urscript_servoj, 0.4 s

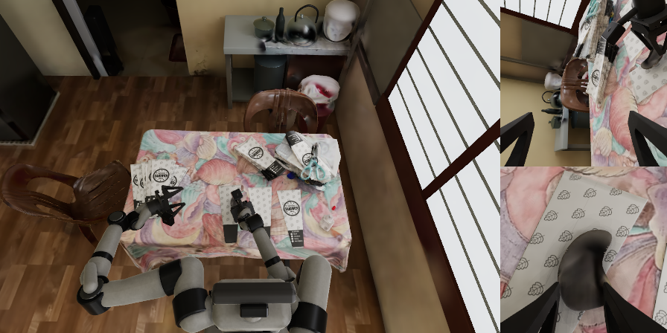R joints 11 -1 -29 -108 -12 57 -5, 485 49 31, 61 33 -72, 47 -88 -1, 37. L joints 12 86 6 -107 -9 -57 -2, 425 266 256, 50 -84 -21, -37 1 -93, 79. Camera -117 24 1318, 54 -3 -84, -1 -100 2
servoj([0.1936, -0.0245, -0.5104, -1.8880, -0.2132, 1.0005, -0.0841]) # right
rq_move(150) # right
servoj([0.2053, 1.5087, 0.1039, -1.8597, -0.1551, -1.0006, -0.0373]) # left
rq_move(30) # left

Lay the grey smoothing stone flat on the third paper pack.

servoj([0.1996, -0.0582, -0.5294, -1.8439, -0.2259, 0.9639, -0.0619]) # right
rq_move(192) # right
servoj([0.1947, 1.5067, 0.0983, -1.8525, -0.1471, -1.0055, -0.0495]) # left
